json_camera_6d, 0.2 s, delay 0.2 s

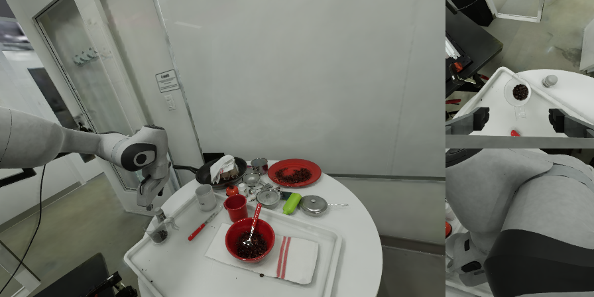R -259 196 683, -11 95 31, 8 -30 95, 78. Camera 568, -22 -90 -38
{"arm": {"position": [-0.259, 0.196, 0.683], "rotation": [-0.991, -0.126, 0.043, 0.080, -0.300, 0.950], "gripper": 0.078}}

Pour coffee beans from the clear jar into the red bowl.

{"arm": {"position": [-0.215, 0.228, 0.696], "rotation": [-0.979, -0.159, -0.128, -0.061, -0.371, 0.926], "gripper": 0.078}}
